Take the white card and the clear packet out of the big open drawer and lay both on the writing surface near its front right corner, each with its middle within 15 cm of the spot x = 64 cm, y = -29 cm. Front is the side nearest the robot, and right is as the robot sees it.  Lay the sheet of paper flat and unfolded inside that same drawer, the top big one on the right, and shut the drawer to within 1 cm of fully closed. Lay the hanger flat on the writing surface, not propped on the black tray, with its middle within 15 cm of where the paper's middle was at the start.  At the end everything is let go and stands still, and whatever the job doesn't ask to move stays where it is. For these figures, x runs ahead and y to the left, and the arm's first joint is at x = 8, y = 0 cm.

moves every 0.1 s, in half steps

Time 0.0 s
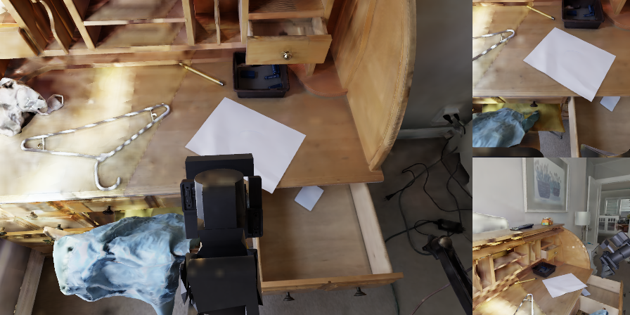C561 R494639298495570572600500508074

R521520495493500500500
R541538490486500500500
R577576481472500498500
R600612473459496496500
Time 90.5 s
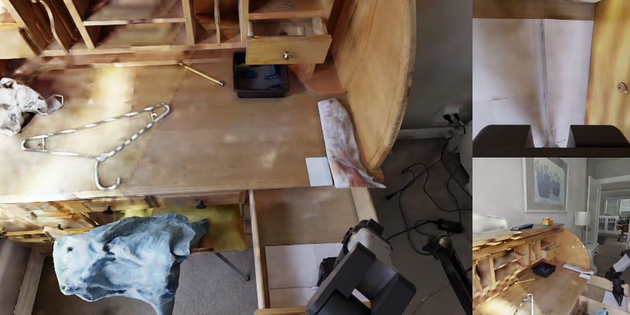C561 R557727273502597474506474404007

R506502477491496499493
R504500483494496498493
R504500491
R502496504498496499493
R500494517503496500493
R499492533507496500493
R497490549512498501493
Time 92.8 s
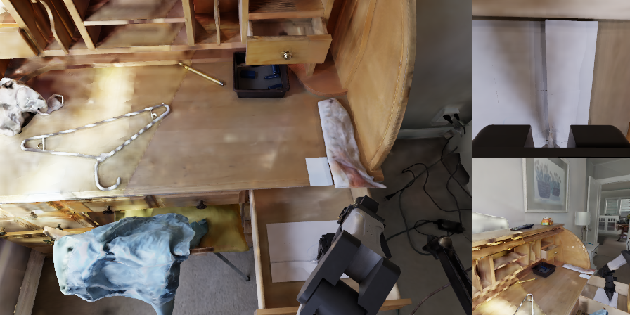C561 R558726292506599486507486401007

R475486556524498512493
R478488541518500513493
R481490523512500511493
R488492514509500509493
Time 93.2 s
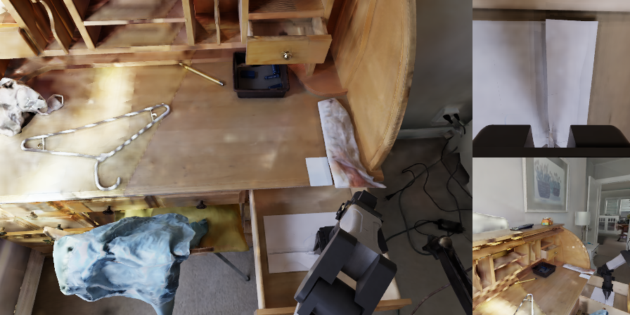C561 R556725297503600493508493401007

R493494507505500506493
R495494504
R500496500
R503496500
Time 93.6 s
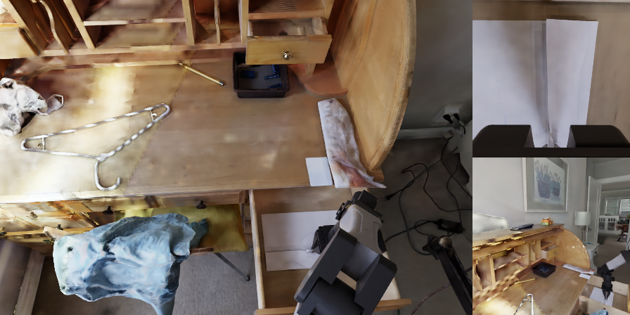C561 R555725298500600495508495400007

R504496498
R504496498
R504496498
R504496498
R504496498
R503496500
hold
R503496500
R503490500
R501482498498500499493
R502468497497500498493
R506454499
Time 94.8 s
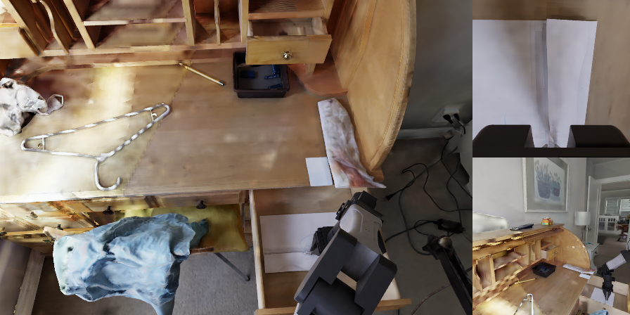C561 R554723296498600492508493401007

R513448499499500494493
R516446499500500493493
R516454492500500493493
R513460485500500493493
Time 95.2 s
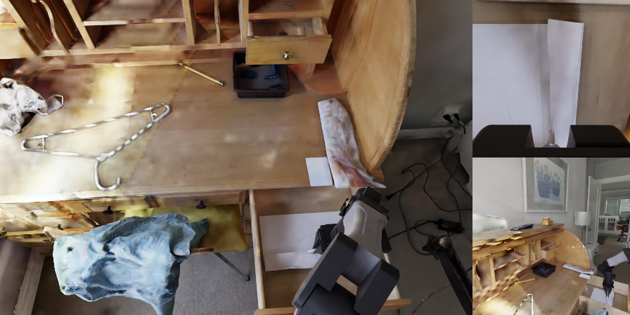C561 R554716296500600492508492401007

R512466476
R508472464
R505486452
R503494448497500500493
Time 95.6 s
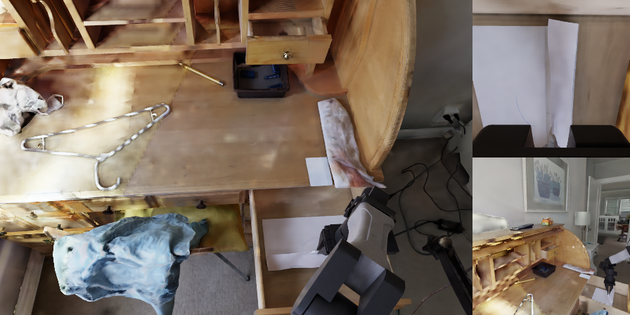C561 R555711293501600494507494400007

R501498447499498502493
R502500452503498500493
R503500458507498500493
R500502458509498501493
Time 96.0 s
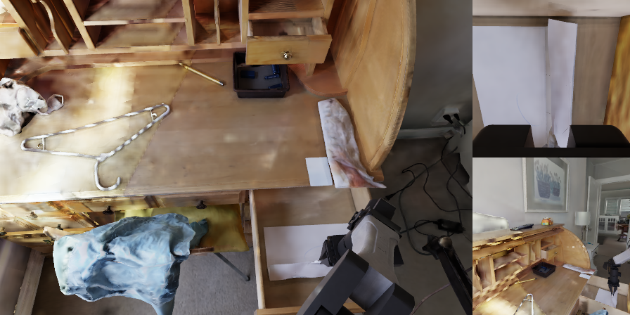C561 R556711287502600496507496400007

R497506459509498504493
R496508460511498505493
R495512462514498505493
R492512463514496505493
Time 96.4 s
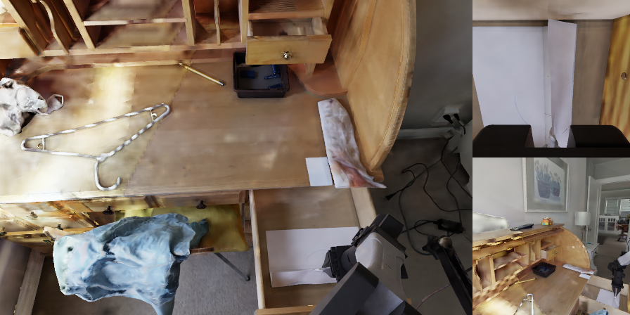C561 R558712283503600503506503400007

R491512461514496505493
R491512464514496505493
R490510469513496506493
R490508473510496507493
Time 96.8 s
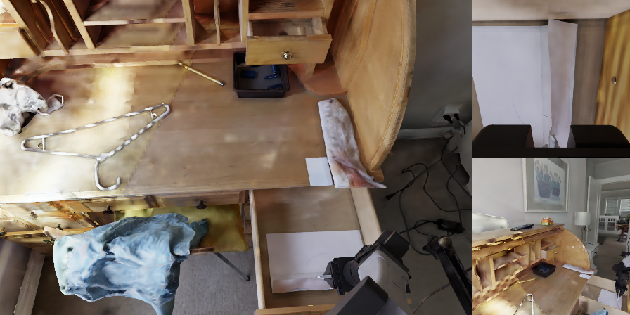C561 R558713279502599510507510401007

R488504482507496505493
R489502487505498503493
R490502490
R493502490
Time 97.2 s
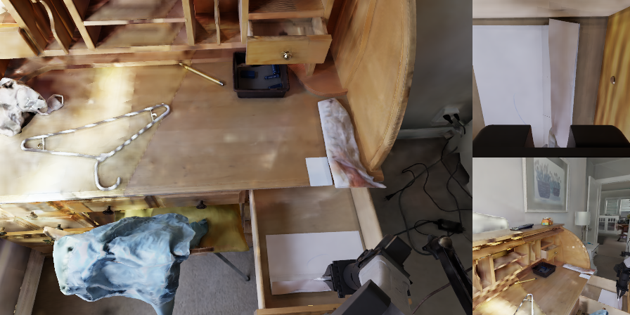C561 R558713278501599512508512401007

R491504489
R492504487
R494504491
R496502495
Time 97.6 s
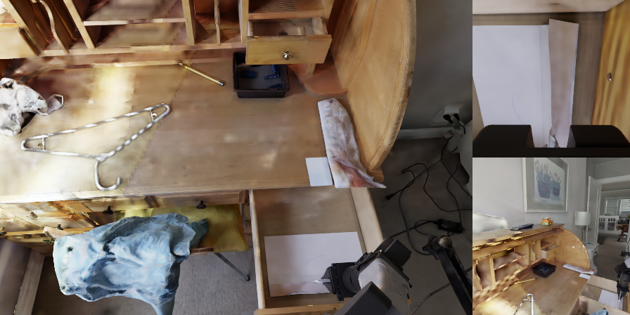C561 R557714277500599512507512401007

hold
hold
hold
hold
R501500496496500499493
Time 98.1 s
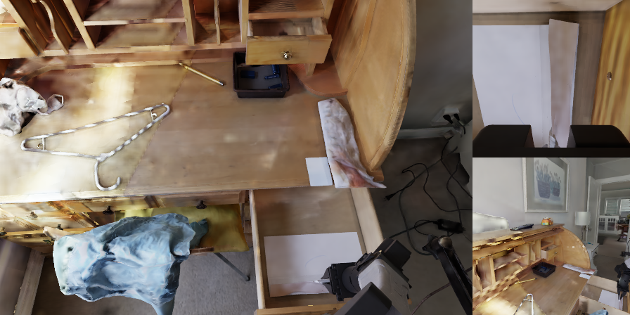C561 R556714277500599513508513401007

R502500494490500500493
R502500487481500499493
R506500487473500496493
R517500493471500492493
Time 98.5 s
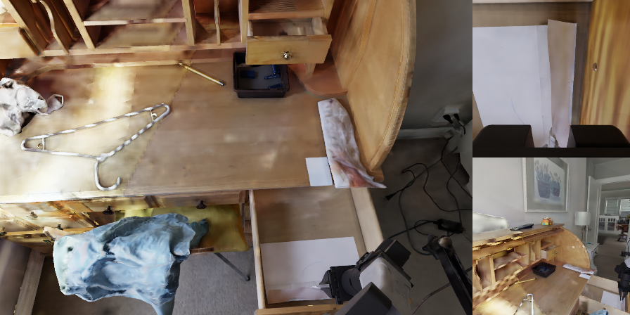C561 R555712273497600505507505400007

R519504494470500491493
R513512492466500493493
R508518489465502495493
R510516490465502495493
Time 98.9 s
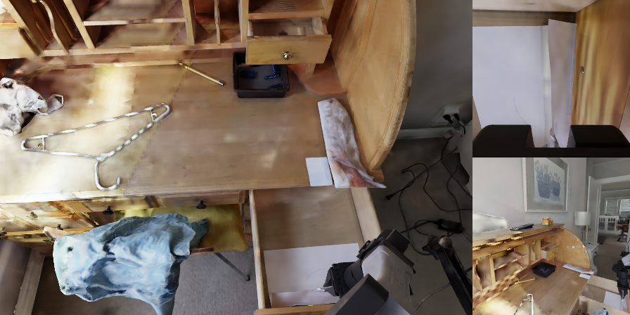C561 R556711271499600491508491401007

R509514491466502493493
R510512493467502491493
R510512493464500492493
R510512490464500492493
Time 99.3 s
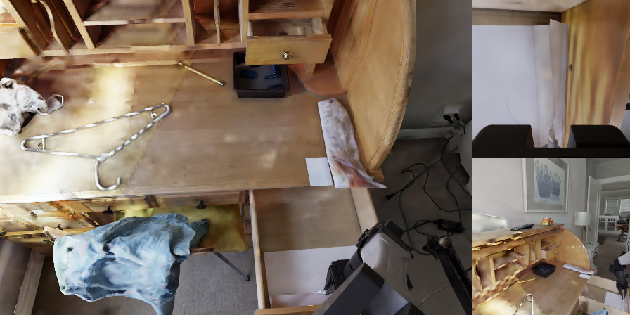C561 R557710269499597476508476403007

R510514490467500491493
R509512487470500491493
R510512485471500492493
R509512487473500493493
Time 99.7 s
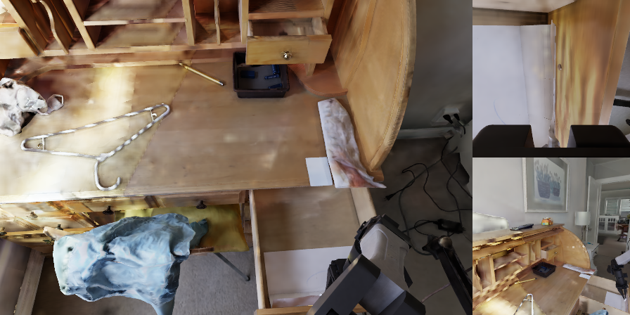C561 R557709267500594465508465407007

R509512487476500493493
R510512490479500492493
R509512487479498492493
R510512490483498493493
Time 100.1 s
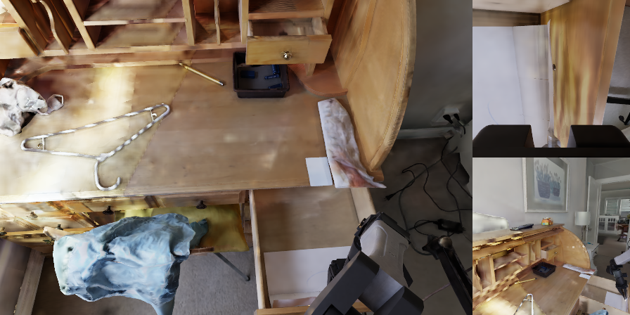C561 R557709266501592460507460408007

R509514491485498494493
R509514491486498495493
R507514493486498495493
R507514493486498495493
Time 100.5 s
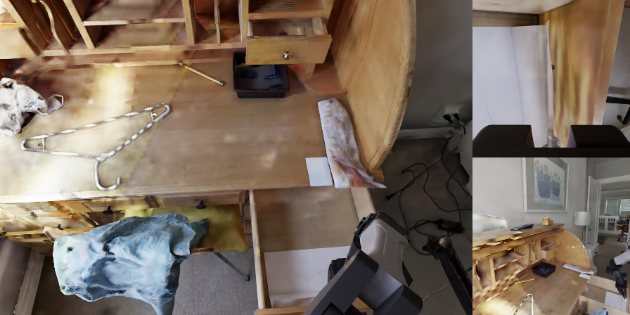C561 R557709266501591458507458409007

R506514492489498495493
R506510492491498496493
R503506492494498498493
R502504494
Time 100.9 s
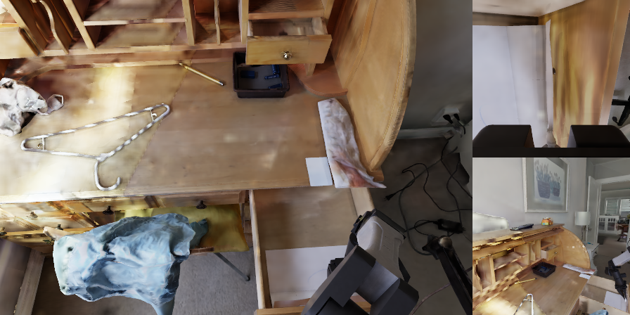C561 R558710266504589455507455411007

R501502496
hold
hold
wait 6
R498500503507500500493
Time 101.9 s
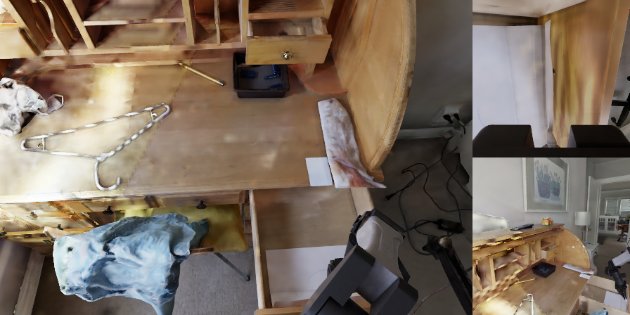C561 R558710266504589454507454411007

R497502508513500502493
R495504514527500504493
R492498519538500505493
R492488526549502507493
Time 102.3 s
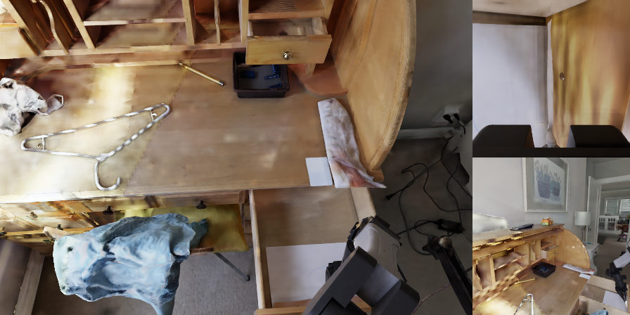C561 R558715266505592462507461408007

R492476536553502508493
R490474545557500509493
R486476551559498510493
R483476554559498510493
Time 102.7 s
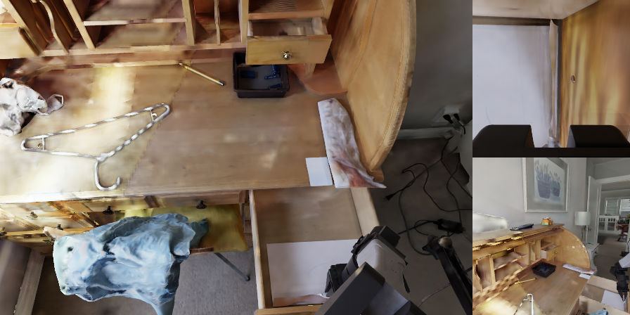C561 R558716269505598482507482402007

R483474559561498511493
R482472563561498511493
R481470568561498511493
R482470571561498511493
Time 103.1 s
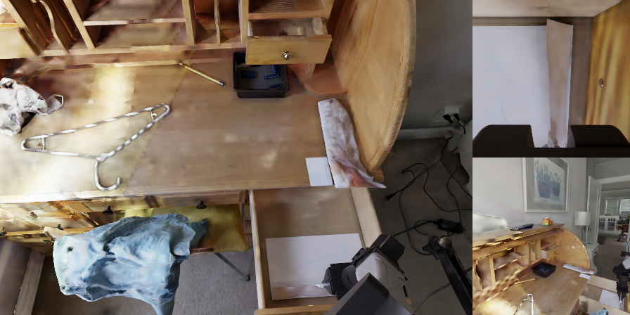C561 R558718276503600505508505400007

R482468573559498510493
R482464573556496510493
R482462573555496509493
R485460577552498510493
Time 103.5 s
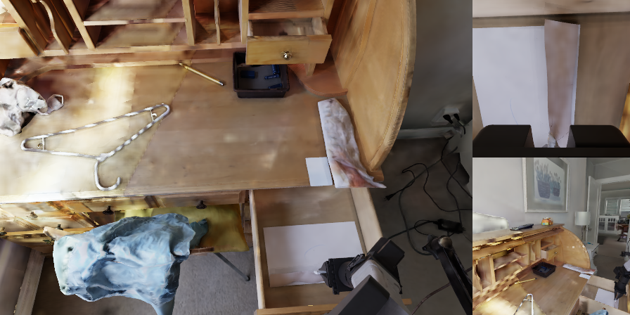C561 R557719284502596527509526404007

R483462576547498509493
R483464576545498510493
R477470574541498512493
R472476561534498514493
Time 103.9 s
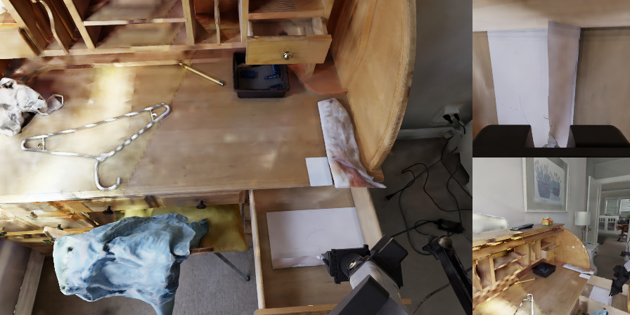C561 R559716294504590544509543410007

R466484552528498515493
R467484536521498515493
R468484524517496514493
R470484518514496512493
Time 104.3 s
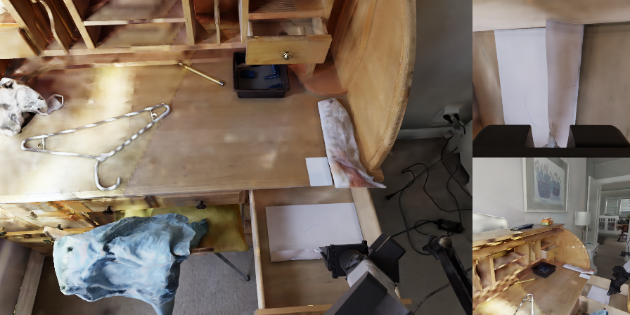C561 R559716298503587549508548413007

R472486515512496511493
R474486516512496511493
R475486514510496510493
R478486514509496509493
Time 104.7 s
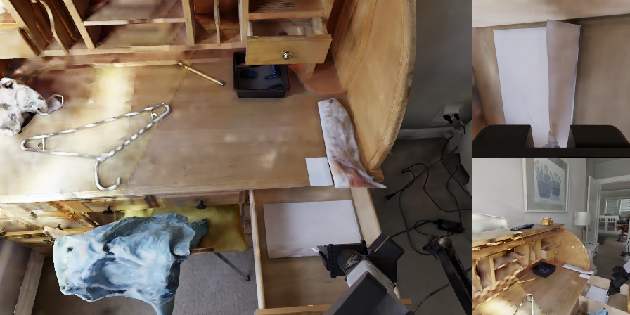C561 R557715298500586551507551414007

R485488511508498506493
R493490507506498502493
R498492503
R503492502
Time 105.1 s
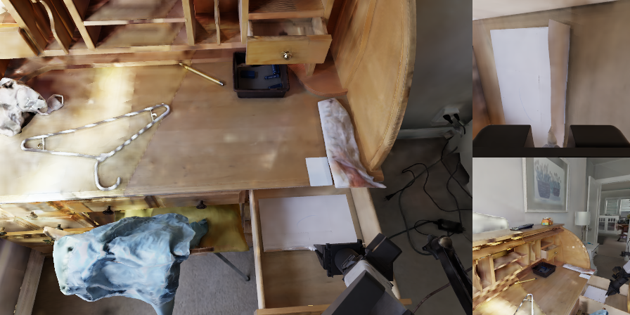C561 R555715299497585553506553415007

R505492503
R506494502
R506494502
R506494502
R506494502
R506494502
R505494503
R505494503
R504494501
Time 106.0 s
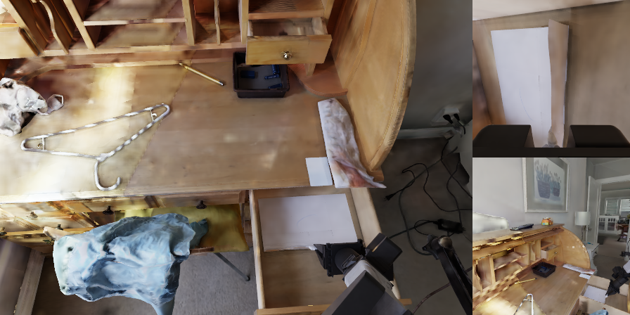C561 R555714299497585553506553416007

R504496501
hold
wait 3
R502502494
R503504490
